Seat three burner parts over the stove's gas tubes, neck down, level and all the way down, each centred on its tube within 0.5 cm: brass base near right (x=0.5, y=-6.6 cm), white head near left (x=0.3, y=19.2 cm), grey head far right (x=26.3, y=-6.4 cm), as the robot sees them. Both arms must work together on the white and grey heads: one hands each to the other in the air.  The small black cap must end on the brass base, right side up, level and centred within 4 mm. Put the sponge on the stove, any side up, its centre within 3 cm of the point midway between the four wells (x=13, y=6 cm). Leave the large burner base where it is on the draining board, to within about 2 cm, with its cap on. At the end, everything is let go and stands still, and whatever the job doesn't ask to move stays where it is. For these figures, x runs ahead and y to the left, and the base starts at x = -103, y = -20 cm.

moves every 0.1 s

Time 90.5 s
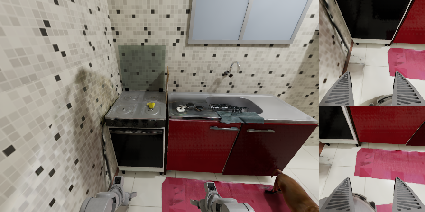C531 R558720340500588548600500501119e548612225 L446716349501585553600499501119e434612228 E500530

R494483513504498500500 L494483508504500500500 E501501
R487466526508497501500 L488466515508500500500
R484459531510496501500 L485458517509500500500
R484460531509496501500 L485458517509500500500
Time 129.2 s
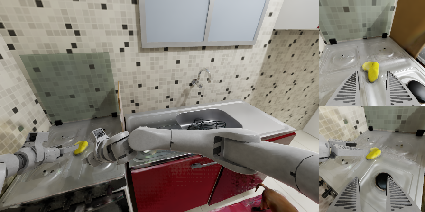C530 R418633357439567543567515573076e552574305 L382631372500558581600499500078e415602234 E500530

R510504510493509499500e501473518
R518507517493512497500e501471518
R526507524493515496500e501469517
R534508531494517495500e502468516
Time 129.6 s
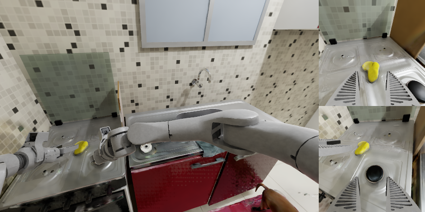C530 R427639361450575543580520557076e553564311 L382631372500558581600499500078e415602234 E500530

R542507537496519494500e502467515
R549505542497520494500e503467513
R554502544498521494500e503467512
R558498546499522493500e502468510
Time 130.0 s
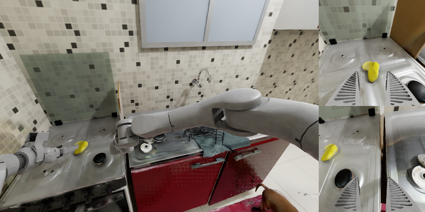C530 R449643375471582549594515530076e554551316 L382631372500558581600499500078e415602234 E500530

R559494544500522493500e501469508
R559492541501521494500e502471507
R556489537502520495500e503474505
R550487532502517496500e502478504
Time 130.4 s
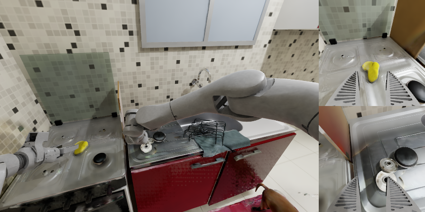C530 R472641389493584553600507501076e555541319 L382631372500558581600499500078e415602234 E500530

R541488525502514497500e502482503
R532490519502511497500e501486502
R519494512501507498500e500492501
R508497506e500496500
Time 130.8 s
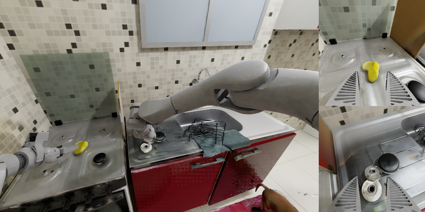C530 R483638394503584554599504488076e555536319 L382631372500558581600499500078e415602234 E500530

R504499503
R503500502
R502501501
R502501501
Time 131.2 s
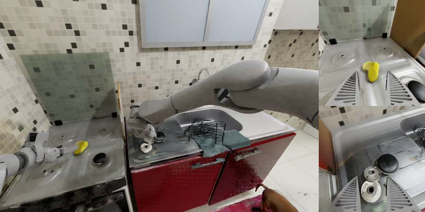C530 R483638395503584554599504488076e555536319 L382631372500558581600499500078e415602234 E500530

hold
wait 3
R501508502500501499500e493502499
R501521507500504498500e479507496
R495520509500505499500e474509494
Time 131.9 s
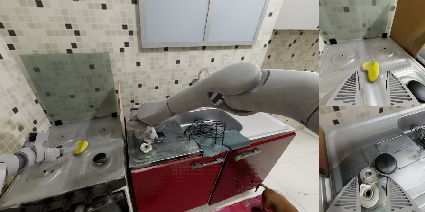C530 R485643397508584554599502483076e552537319 L382631372500558581600499500078e415602234 E500530

R492510503e484506496
R494504498
R498503497
R499503498
R499503498
R499503498
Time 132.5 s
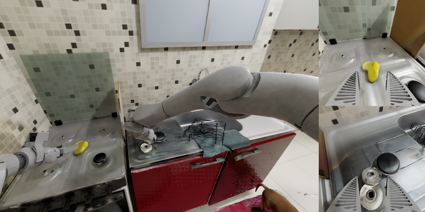C530 R484644398508584554598502482076e548538318 L382631372500558581600499500078e415602234 E500530

R499502499
hold
hold
R499507502e498508498
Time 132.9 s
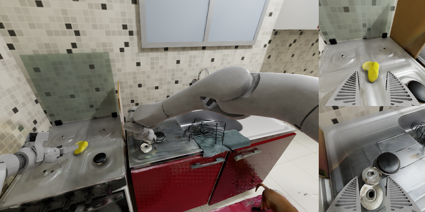C530 R484645397508584554598502482076e548539318 L382631372500558581600499500078e415602234 E500530

R499519508e493522495
R499522509500501500500e491526493
R499514503e493516495
R497504500
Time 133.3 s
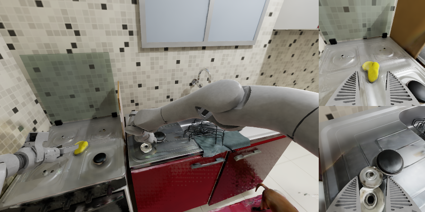C530 R484652400509584553598502481076e546545316 L382631372500558581600499500078e415602234 E500530

R497499501
R498498501
R498498501
R498498502
R499498502
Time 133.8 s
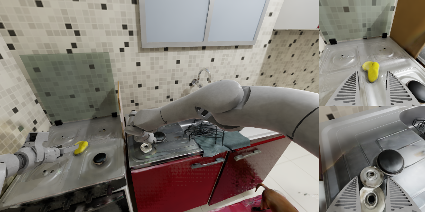C530 R484651400509584553598502481076e545545316 L382631372500558581600499500078e415602234 E500530

hold
hold
hold
R499499500501500499464
R499499500501500499464
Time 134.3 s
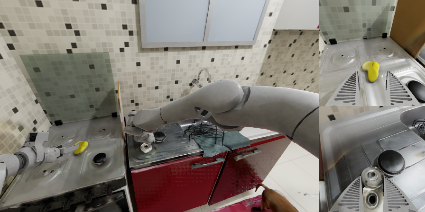C530 R483651400509584554598502481056e545546316 L382631372500558581600499500078e415602234 E500530

R500499500501500499483
R502500501500500499488e502506499
R501500500500500499488e503508499
R502502498499501500488
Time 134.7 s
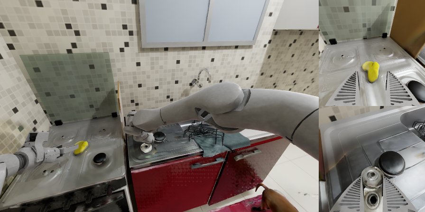C530 R483650400509583555598501482053e545547316 L382631372500558581600499500078e415602234 E500530

R500501498
R498500498
R497497499
R497496498
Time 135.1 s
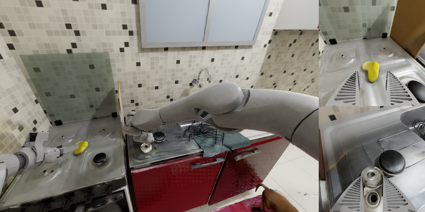C530 R483651399509584554598501481053e545547316 L382631372500558581600499500078e415602234 E500530

R498491499
R498486500
R497479499502497500490e511490505
R495475498504493500490e516483507
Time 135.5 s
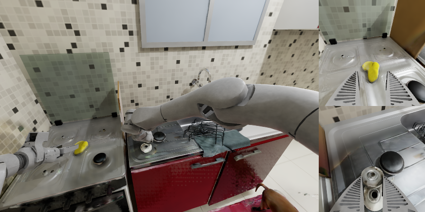C530 R481646397508583555599501485053e547544317 L382631372500558581600499500078e415602234 E500530

R493478496506488499490
R490481496508484499490
R488484494509483500490
R488484494509483500490
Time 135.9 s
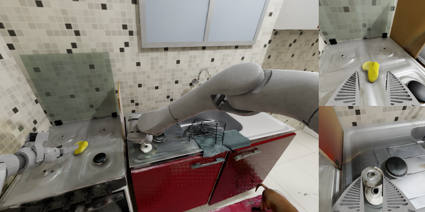C530 R478641394496577563600500507053e555535319 L382631372500558581600499500078e415602234 E500530

R487483493509482500490e509468503
R486483493509482500490e506466502
R482479493509482500490
R481481492509481500490
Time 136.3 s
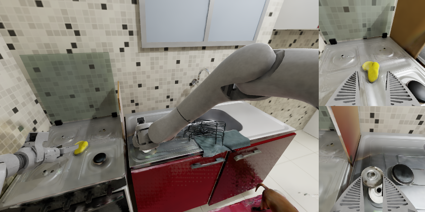C530 R474637390480570568595496531053e558525320 L382631372500558581600499500078e415602234 E500530

R483483491509482501490
R484483490509482501490
R483484490508482500490
R482483490508482500490
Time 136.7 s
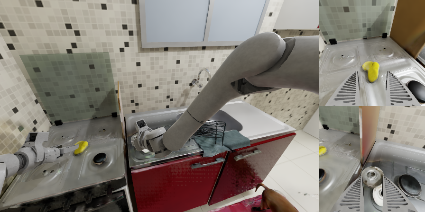C530 R469633386464563569584490554053e562519320 L382631372500558581600499500078e415602234 E500530

R482483490509482500490
R483484489509482501490
R481484488508481501490
R481484487508481500490e501488498
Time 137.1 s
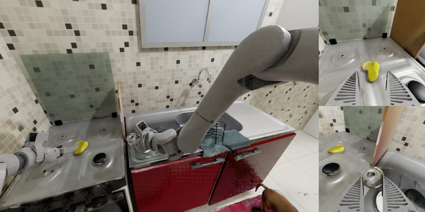C530 R465629382449557564570484570053e564515319 L382631372500558581600499500078e415602234 E500530

R482483488509482500490
R480483487509482501490
R481484487508481501490
R482485488508481500490
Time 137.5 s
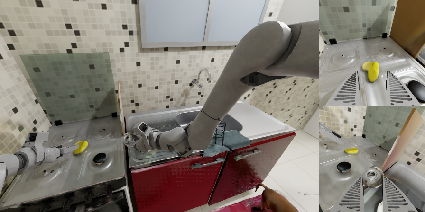C530 R460624377433551554547473584053e565511318 L382631372500558581600499500078e415602234 E500530

R482484488509482500490
R481484487509482501490e512504501
R482485486508481501490e515508501
R486488489508483500490
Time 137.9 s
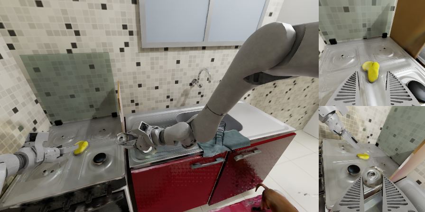C530 R455619373421546541524463590053e568512318 L382631372500558581600499500078e415602234 E500530

R486488489508483500490
R483488486508481500490e510511501
R484488486508481500490e512514502
R487489490508483501490
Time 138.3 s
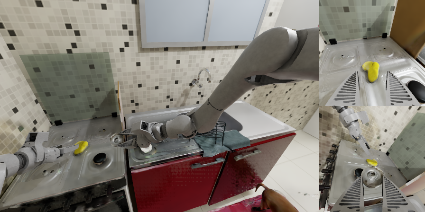C530 R451616368413544524500453588053e571514318 L382631372500558581600499500078e415602234 E500530

R485487488508483501490
R484487486508482501490
R489492491505489501490e504513501
R493497495502496501490e506510501
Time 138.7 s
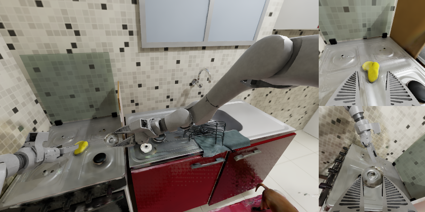C530 R447612365410543511485446583053e571517319 L382631372500558581600499500078e415602234 E500530

R498500499
R497499498
R496498497
R495498497
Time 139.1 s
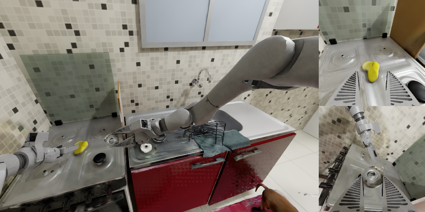C530 R447612364410543511484446583053e572518319 L382631372500558581600499500078e415602234 E500530

R497499499
hold
hold
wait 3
L500499501500501501500e497498500
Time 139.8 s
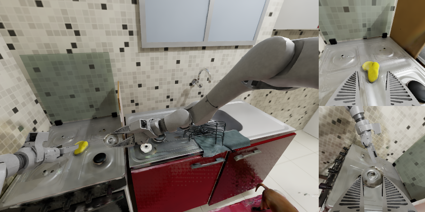C530 R446612364410542511484445582053e572518319 L382631372500558581600499500078e415602234 E500530

L501494503501505504500e492495497
L503487506502509507500e485491494
L507481508503514510500e479486491
L512477508504518514500e474482488
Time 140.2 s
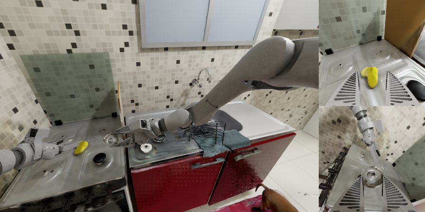C530 R446612364410542511484445582053e572518319 L384624375506555583598510486078e409598232 E500530

L518475507504521516500e470477486
L527475505504524516500e468472487
L535476502504527516500e467468488
L543479496504529517500e467464490
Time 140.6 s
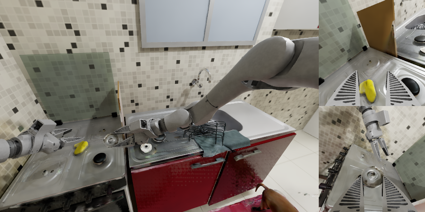C530 R446612364410542511484445582053e572518319 L394615377521552583586530459078e398589228 E500530

L549482490503530516500e468461493
L553487484502531514500e471460497
L553491480502530513500e474460500
L551494476502528512500e478462502
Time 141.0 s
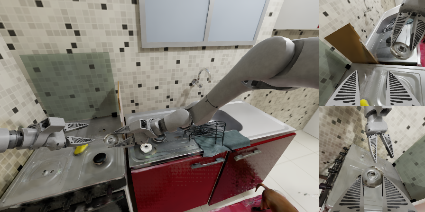C530 R446612364410542511484445582053e572518319 L418607370546555570550549428078e386572227 E500530

L548497473501526510500e482465504
L542499472500523508500e485469506
L534500475500520506500e489474507
L524500480500515504500e492481506
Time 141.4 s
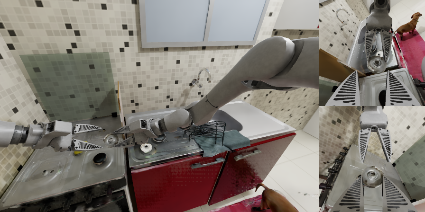C530 R446612364410542511484445582053e572518319 L433606360560559554521553418078e380561229 E500530

L514501488500508502500e496488504
L506502495499503501500e498495501
L501500499
L501499499
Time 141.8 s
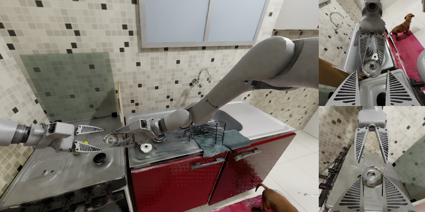C530 R446612364410542511484445582053e572518319 L436606358561560551517553417078e379558230 E500530

hold
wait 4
L505505505501500500500e499499504
L514513513501500499500e497495511
L515515514e497494513
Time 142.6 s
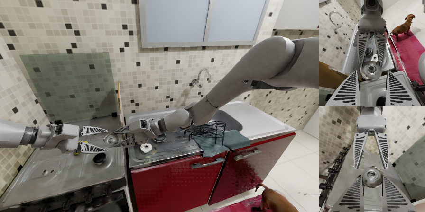C530 R446612364410542511484445582053e572518319 L440610360562559551517553417078e379557231 E500530

L506506509e498496508
L500500504
L499499502
hold
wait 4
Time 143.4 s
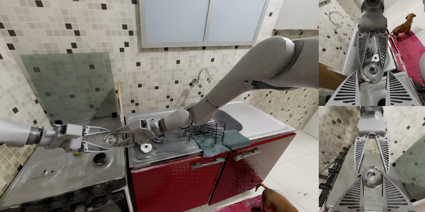C530 R446612364410542511484445582053e572518319 L440610362562559551517554417078e378557233 E500530

L500500501501500500464
L499500501502501500464
L499501500501501500483
L499501501501500500489
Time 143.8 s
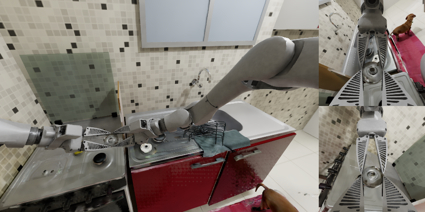C530 R446612364410542511485445582053e572518319 L441610362563558552517555418053e379557233 E500530

L499501501500500500489
L499501500500500500489
L499500500
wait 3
R500501499500500500525
R499501499501500500525
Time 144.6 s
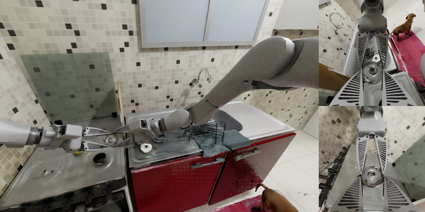C530 R446612364410542511485445582067e572518319 L440610362563558552517555418053e379557233 E500530

R500500499501500500518
R501499500
R507493501e512497498
R512487501e517492496
